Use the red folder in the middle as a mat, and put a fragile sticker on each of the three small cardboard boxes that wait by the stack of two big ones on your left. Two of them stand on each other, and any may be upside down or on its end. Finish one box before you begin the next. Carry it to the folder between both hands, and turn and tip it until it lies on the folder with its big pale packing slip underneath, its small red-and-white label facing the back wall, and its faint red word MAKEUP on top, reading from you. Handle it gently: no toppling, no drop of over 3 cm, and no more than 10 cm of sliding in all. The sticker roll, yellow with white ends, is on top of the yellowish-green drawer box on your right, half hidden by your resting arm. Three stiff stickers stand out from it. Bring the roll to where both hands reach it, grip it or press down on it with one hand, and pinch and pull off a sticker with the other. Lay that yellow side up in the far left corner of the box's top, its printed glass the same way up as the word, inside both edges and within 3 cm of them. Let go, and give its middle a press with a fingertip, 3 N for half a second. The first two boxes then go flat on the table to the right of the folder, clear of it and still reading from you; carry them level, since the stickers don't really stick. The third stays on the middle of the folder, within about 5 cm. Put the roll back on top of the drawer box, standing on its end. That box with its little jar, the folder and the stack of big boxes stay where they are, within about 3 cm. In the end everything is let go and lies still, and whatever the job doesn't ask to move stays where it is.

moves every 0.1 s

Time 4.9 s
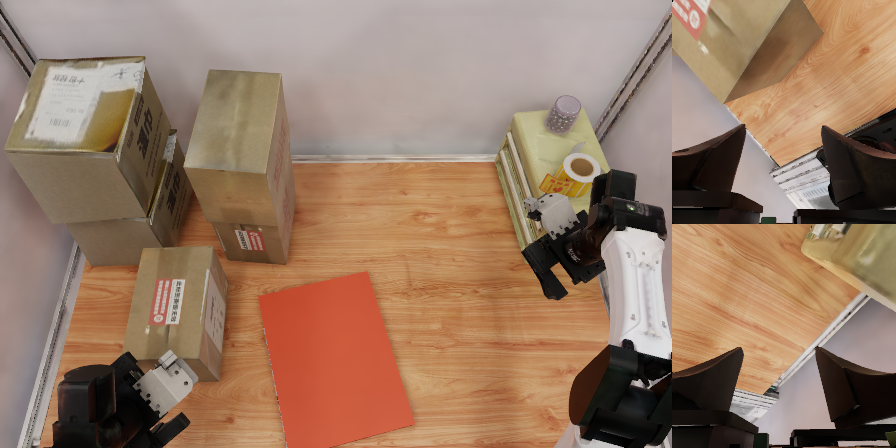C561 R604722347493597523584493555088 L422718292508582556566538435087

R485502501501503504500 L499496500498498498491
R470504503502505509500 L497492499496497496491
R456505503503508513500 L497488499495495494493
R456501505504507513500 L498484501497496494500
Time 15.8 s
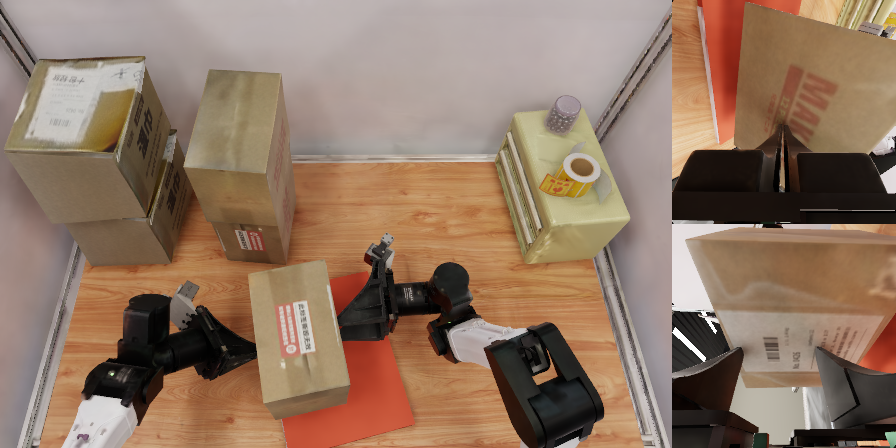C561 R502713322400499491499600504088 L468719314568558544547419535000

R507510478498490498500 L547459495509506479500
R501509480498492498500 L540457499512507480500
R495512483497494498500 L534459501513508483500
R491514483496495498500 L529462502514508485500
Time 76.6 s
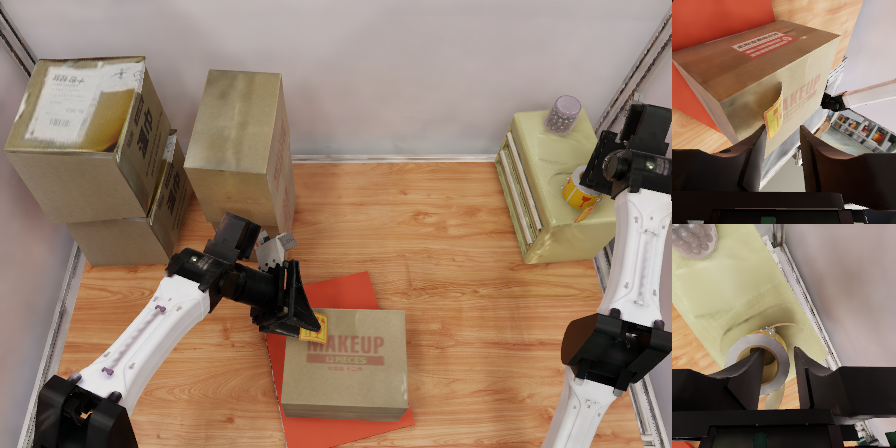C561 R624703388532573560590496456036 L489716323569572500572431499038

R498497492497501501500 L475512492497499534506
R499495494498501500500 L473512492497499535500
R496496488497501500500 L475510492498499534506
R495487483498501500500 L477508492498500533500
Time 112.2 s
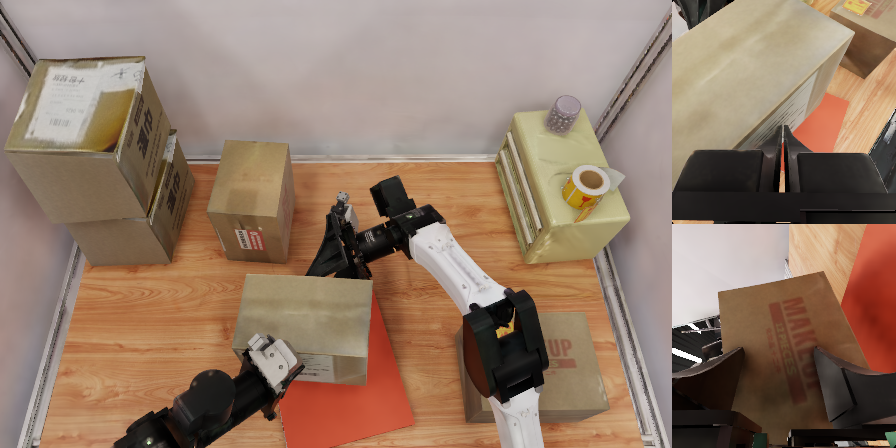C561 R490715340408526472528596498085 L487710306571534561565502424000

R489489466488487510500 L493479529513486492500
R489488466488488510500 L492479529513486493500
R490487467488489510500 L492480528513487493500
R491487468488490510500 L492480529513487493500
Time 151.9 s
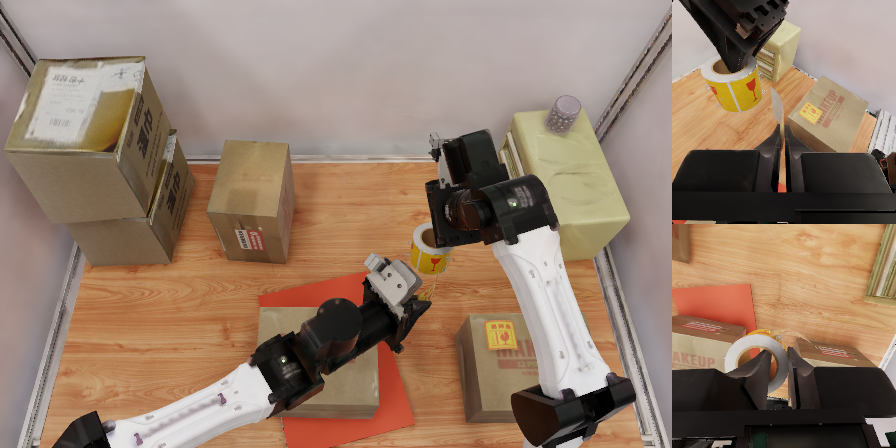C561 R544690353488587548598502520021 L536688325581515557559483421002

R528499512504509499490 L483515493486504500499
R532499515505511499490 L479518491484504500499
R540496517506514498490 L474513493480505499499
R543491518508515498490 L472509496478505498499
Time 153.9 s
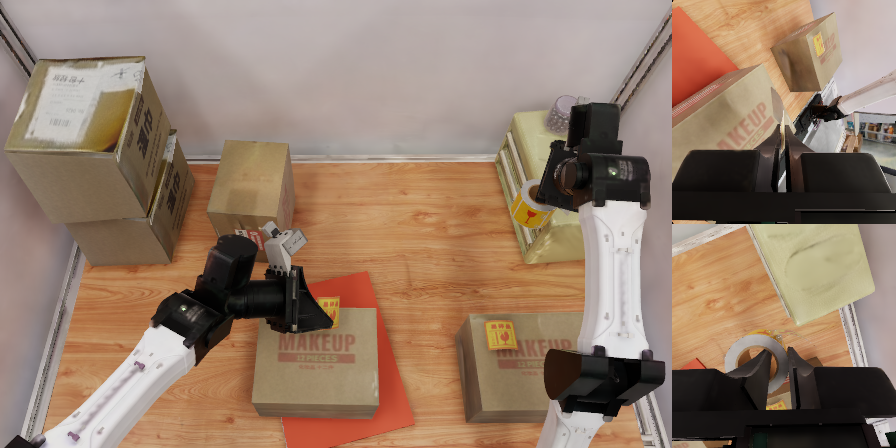C561 R595691372522580556594498465021 L497704322584550522554425463002

R544489519511515495490 L478505492480506496499
R546489521512516495490 L478507492479506496499
R540490518511514495490 L481507494481506496499
R542491518511515495490 L479507495482506496499
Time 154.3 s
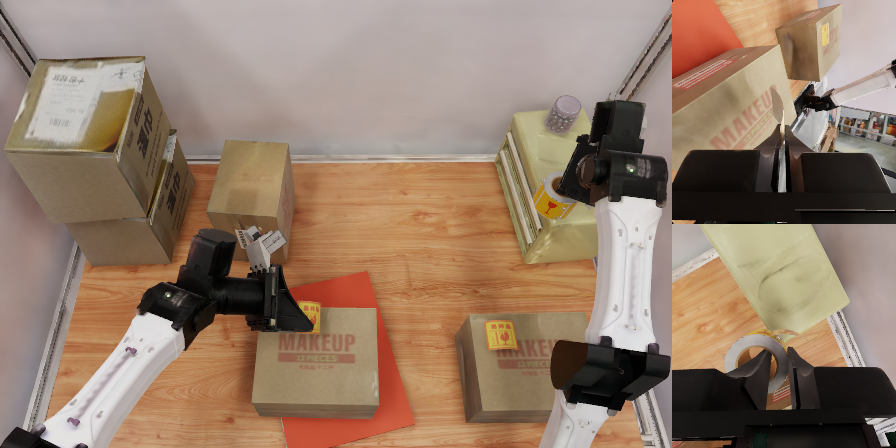C561 R606692376530577556589499454021 L489707321584552513554418479002

R541491518511515495490 L481504494483506495499
R539490518511515495490 L482503495484506494499
R532489515510512495490 L487501496488505494499
R527491512508511495490 L490500497490505495499
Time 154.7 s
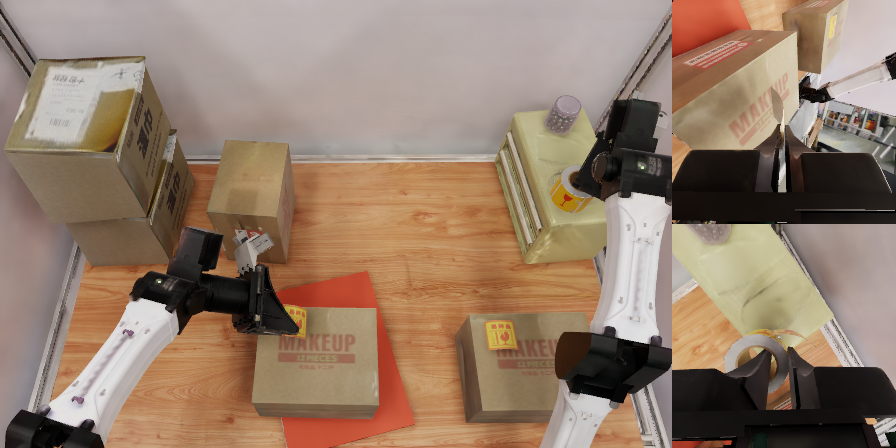C561 R614694380537574556584499446021 L484711321585552506553416490002

R523491510507509496490 L492499500492504495499
R522491510507509496490 L492498503493503495499
R522492509507508496490 L493499504493502495499
R521494506506508496490 L494498503494502495499
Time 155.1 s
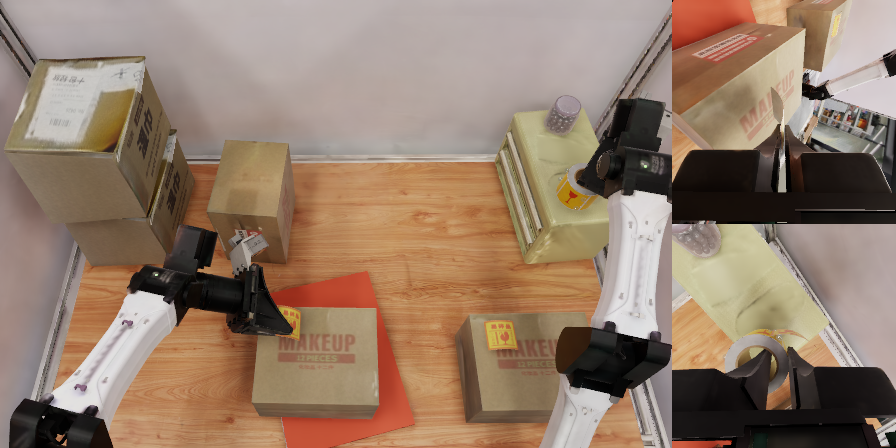C561 R618695382539573556582500442021 L481712321585553503553415496002

R520492506506508496490 L495497503495503494499
R519494507505507496490 L495497503495502494499
R518496506504507496490 L495497504495502494499
R517495506505507496490 L496496503495502494499
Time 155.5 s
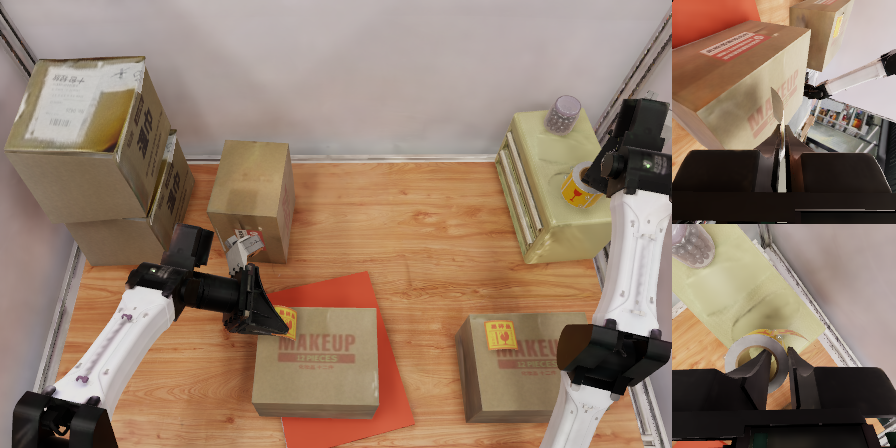C561 R621696383541573555580500440021 L479714322585552502552415499002

R514492503505506496490 L498494502497503494499
R512489503505506496490 L500493502498503495499
R511488502505505497490 L501492502498503495499
R510486502505505497490 L501492502498503495499
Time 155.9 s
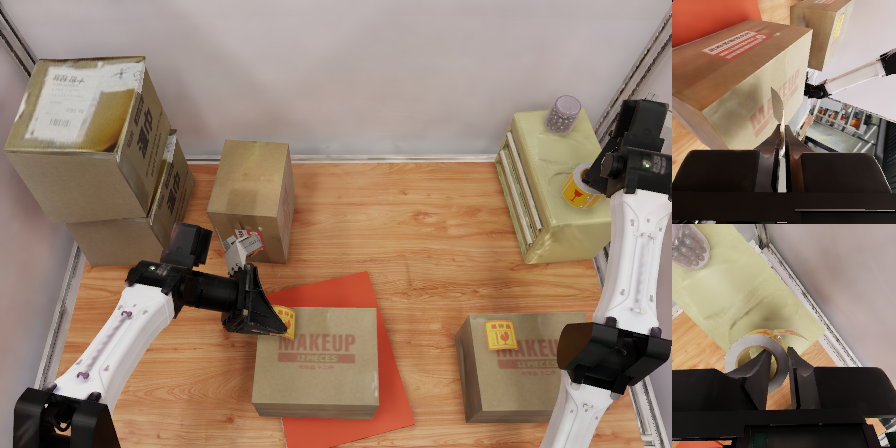C561 R621697383542572555580500439021 L479714322585552501552415500002

R510487501505505497490 L501493502498503495499
R510489501504504497490 L500495501498502495499
R508492500503504497490 L500496499499501496499
R506493500503503497490 L500497499
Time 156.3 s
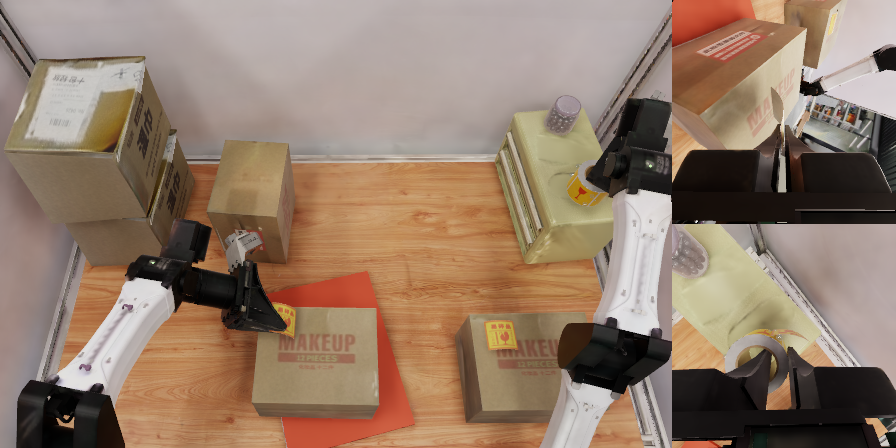C561 R623696383545571555578500437021 L479713323587549499549413500002

R504493501503502498490 L501498499
R501494501
R499490499
R499489499
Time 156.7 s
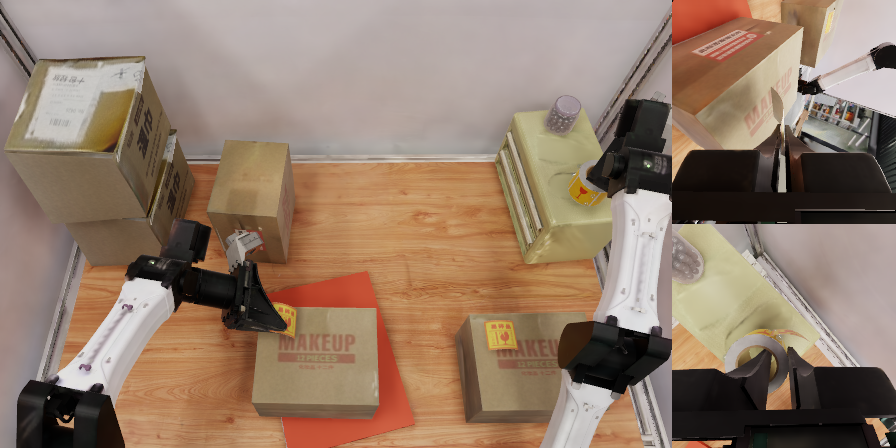C561 R624697384546570554577499436021 L479712322588547498547412500002

R498490499
R498491498
R498491498
R499494498
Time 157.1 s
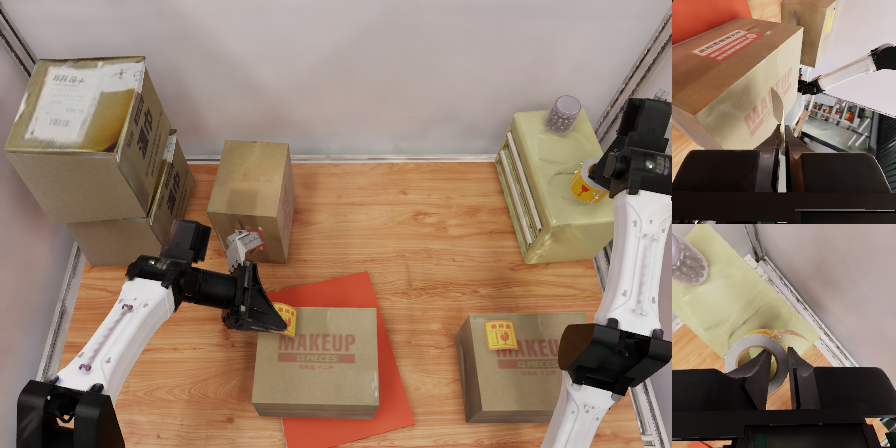C561 R624694384547569556577500436021 L479712322588547498547412500002

hold
R499503500
R499505501
R499506500
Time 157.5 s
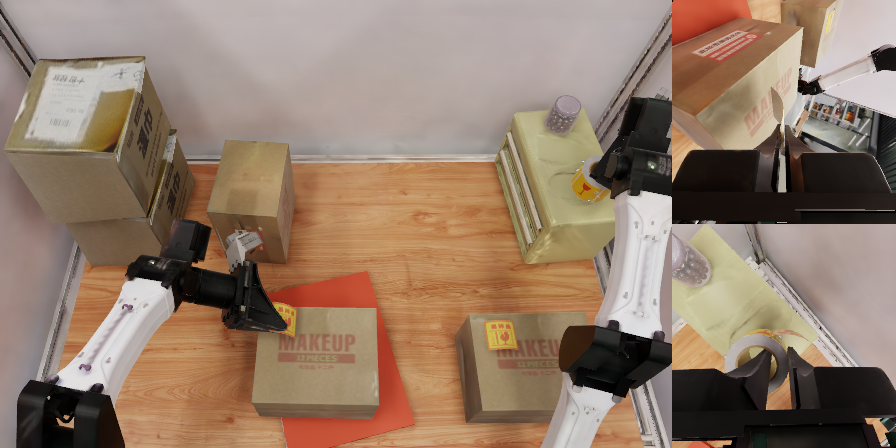C561 R624693384547568557577500436021 L479712323588547499547412500002

R499505501
R499504501
R500502501
R500502501
hold
R499508499497500501490 L499505498
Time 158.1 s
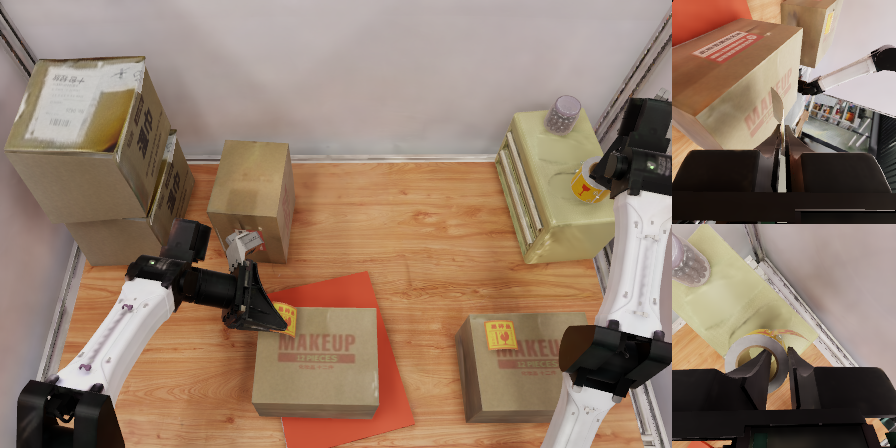C561 R624693384547568556577500436021 L479712323588547499547412500002

R499515498495500502490 L498510498501500501499
R499526499492501503490 L497513497
R499539500489501504490 L496513497
R499540501490501504490 L496510498502499501499
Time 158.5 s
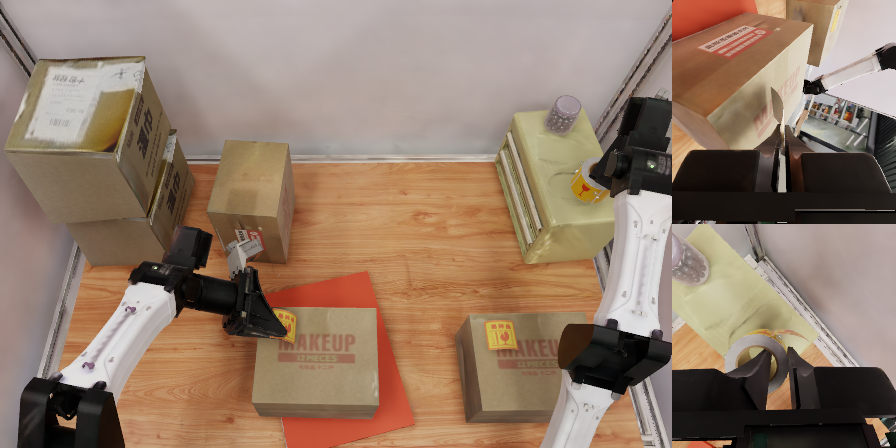C561 R624695384546570555577500436021 L479716321588548498548412502002

R500539500490501504490 L497506499
R499533498491501503490 L497502501503499501514
R499529499492501503490 L497499502503499501512
R500526500493501503490 L496501501502498503527
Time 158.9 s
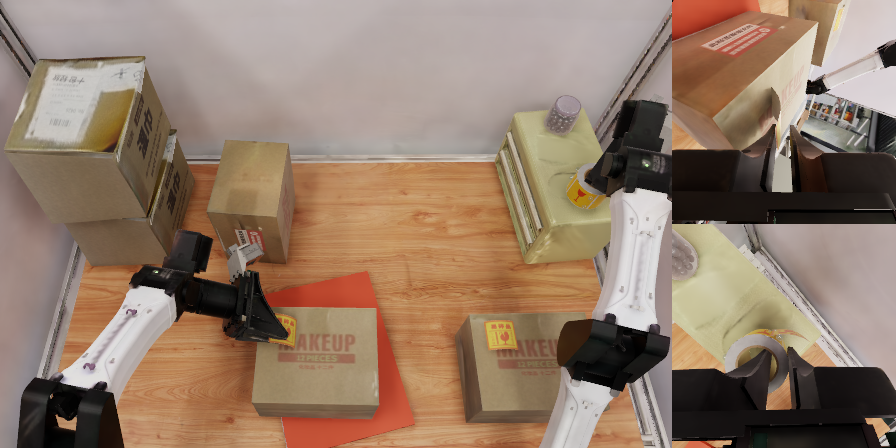C561 R624699384546572552576499435021 L479717320588548498548412501015

R501524501494501502490 L494504500500498505517
R500520500495500502514 L492505499499498513515
R499516499496500501500 L490506498499498521500
R499515498496500501517 L488503498499498527506
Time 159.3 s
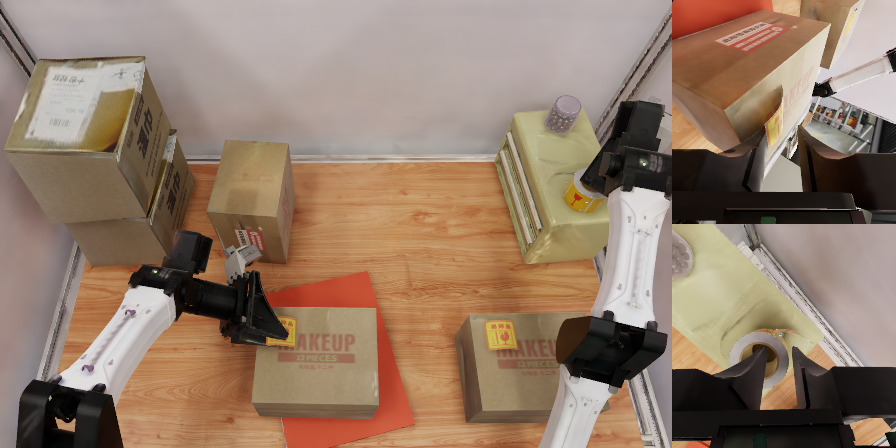C561 R624702385545573551576498435033 L477719320583556499556417504032

R499515496495500501506 L487500500501499532505
R499508495496500501500 L483500499501499534507
R499503494 L479500499501499535500
R498496493498500500500 L476502498500499535506
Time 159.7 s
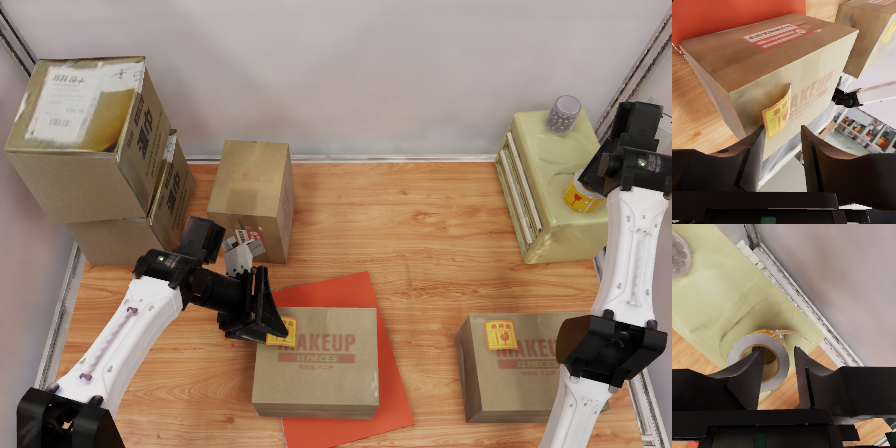C561 R624701385545573551576498435037 L475718321564576500576436501040

R498492491499500499500 L474503498499498535500
R492485483498501498500 L476504497498499534506
R488476476498501497500 L477506497497499533500
R489475478498502497500 L482507497496499526500
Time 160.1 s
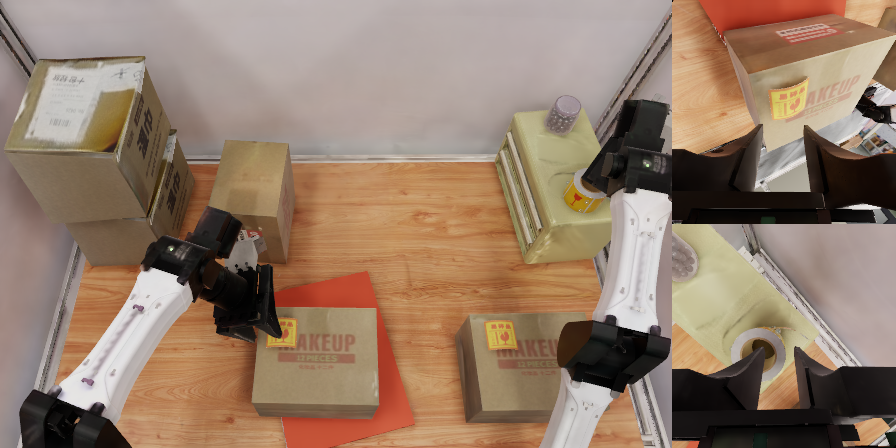C561 R624696383547570553576499434037 L471717320542591501591458499045

R484471476498501497500 L486498499497499518500
R480473475497501497500 L489487502499498511500
R483486479496500498500 L496487508505502513485
R488492484496500499500 L501493511510506517485
